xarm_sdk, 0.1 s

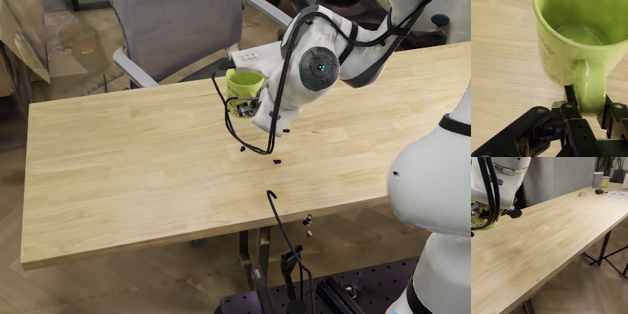R 561 130 138, 65 11 -75, 17 -99 -1, 18. Camera -330 395 920, 69 -17 -71, -24 -97 0
arm.set_servo_cartesian([561.4, 130.2, 137.8, -179.6, -41.0, 9.3])
arm.set_gripper_position(178)

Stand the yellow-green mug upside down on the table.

arm.set_servo_cartesian([559.2, 130.3, 137.5, -179.7, -41.0, 9.5])
arm.set_gripper_position(0)
